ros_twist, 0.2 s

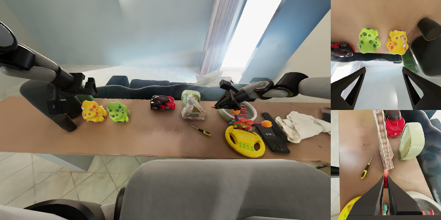R 445 -207 115, 16 62 -76, 96 -27 -2, 9. L 408 387 228, 46 2 -89, -3 100 1, 90. Base. Camera 64 61 491, 69 -1 -73, 0 -100 0

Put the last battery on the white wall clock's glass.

right_twist: {linear: {x: 0.072, y: -0.139, z: 0.059}, angular: {x: -0.01, y: -0.04, z: 0.06}}
right_gripper: {position: 0.000}
left_twist: {linear: {x: 0.000, y: 0.000, z: 0.000}, angular: {x: 0.00, y: 0.00, z: 0.00}}
left_gripper: {position: 0.090}
cmd_vel: {linear: {x: 0.000, y: 0.000}, angular: {z: 0.00}}
